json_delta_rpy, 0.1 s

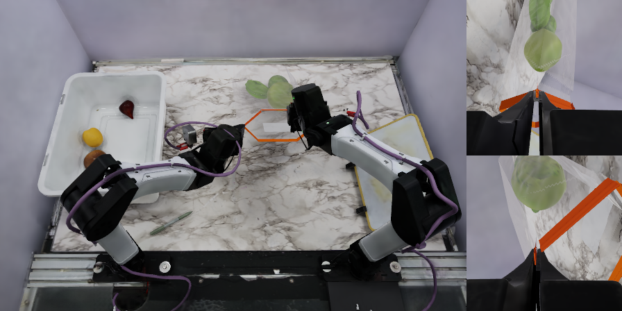R 404 -138 181, 78 -6 -63, -63 4 -78, 1. L 357 15 156, 89 -15 -42, 43 1 90, 7. Camera -195 16 970, 50 2 -87, 0 -100 -2

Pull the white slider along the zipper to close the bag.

{"right": {"position": {"x": -3.5, "y": -3.8, "z": -6.8}, "rotation": {"roll": -0.1, "pitch": -1.3, "yaw": 1.0}, "grip": 0.00}, "left": {"position": {"x": 0.4, "y": 0.6, "z": -0.5}, "grip": 0.00}}
